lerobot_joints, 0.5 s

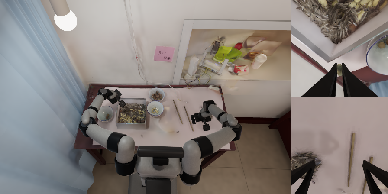R joints -63 54 -79 -77 -92 -57 -4, 390 -332 84, 0 -1 -100, -21 98 -1, 89. L joints -53 51 -53 -73 -35 -29 -54, 537 305 139, 24 -4 -97, -70 68 -20, 9. Camera -195 47 1300, 55 2 -83, 3 -100 -1
{"right_j1.pos": -63.3, "right_j2.pos": 53.8, "right_j3.pos": -79.1, "right_j4.pos": -76.8, "right_j5.pos": -91.7, "right_j6.pos": -56.9, "right_j7.pos": -4.0, "right_grip.pos": 99, "left_j1.pos": -53.5, "left_j2.pos": 51.3, "left_j3.pos": -53.0, "left_j4.pos": -72.6, "left_j5.pos": -34.9, "left_j6.pos": -29.2, "left_j7.pos": -54.0, "left_grip.pos": 11}

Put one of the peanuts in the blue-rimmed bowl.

{"right_j1.pos": -63.3, "right_j2.pos": 53.8, "right_j3.pos": -79.1, "right_j4.pos": -76.8, "right_j5.pos": -91.7, "right_j6.pos": -56.9, "right_j7.pos": -4.0, "right_grip.pos": 99, "left_j1.pos": -54.6, "left_j2.pos": 58.2, "left_j3.pos": -53.0, "left_j4.pos": -68.5, "left_j5.pos": -41.1, "left_j6.pos": -49.2, "left_j7.pos": -52.1, "left_grip.pos": 8}
